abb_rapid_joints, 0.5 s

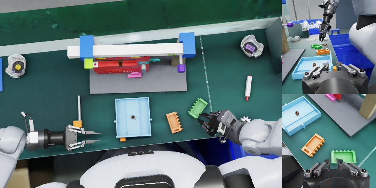R joints -99 -23 0 136 63 1 13, 214 -231 56, 34 37 -86, 74 -67 0, 18. L joints 94 -29 -23 -102 -34 -29 66, 181 141 92, -7 -96 -25, -100 7 0, 20. Camera 120 -3 1273, 17 -2 -99, -11 -99 0
T_ROB_R: MoveAbsJ [-98.7,-22.6,0.0,136.3,62.7,1.0,12.6], vmax, fine, tool0;
T_ROB_R: g_MoveTo 17.9;
T_ROB_L: MoveAbsJ [94.3,-29.2,-22.9,-102.0,-33.6,-28.9,66.0], vmax, fine, tool0;
T_ROB_L: g_MoveTo 19.8;

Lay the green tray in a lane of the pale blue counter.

T_ROB_R: MoveAbsJ [-101.9,-17.5,4.3,134.6,61.1,-3.2,12.6], vmax, fine, tool0;
T_ROB_R: g_MoveTo 19.3;
T_ROB_L: g_MoveTo 19.3;
